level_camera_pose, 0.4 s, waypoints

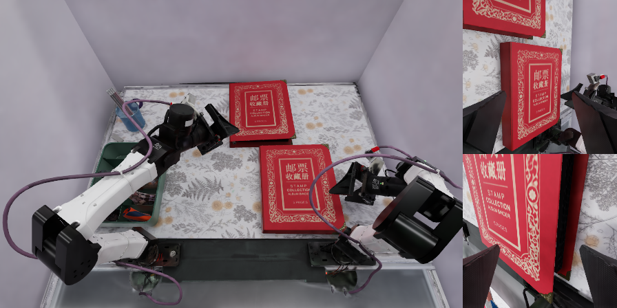R 344 765 304, -61 68 40, 74 67 -1, 93. L -30 603 429, 58 48 66, 63 -78 2, 81. Camera 852, -2 86 52, 100 2 0
R586691326439568540574567499093 L493651357558548566563422502081

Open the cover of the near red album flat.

R577692326440568541574567498093 L491651356560548565563422499080
